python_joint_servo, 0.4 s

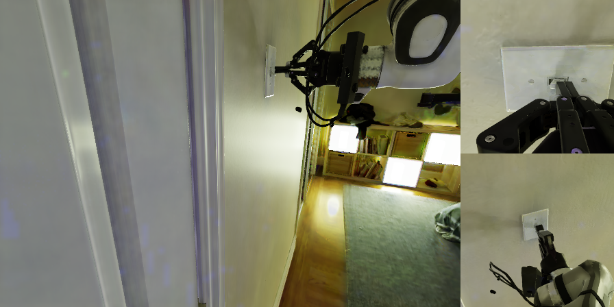R joints 20 8 -28 -125 148 131 -62, 727 -15 351, 96 28 -1, 2 -1 100, 0. Camera 411 533 326, 63 -71 -31, -75 -66 0
arm.servo_j([0.349, 0.146, -0.485, -2.185, 2.580, 2.283, -1.074])
arm.gripper.move(0.000)

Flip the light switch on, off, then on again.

arm.servo_j([0.337, 0.153, -0.488, -2.262, 2.594, 2.193, -1.133])
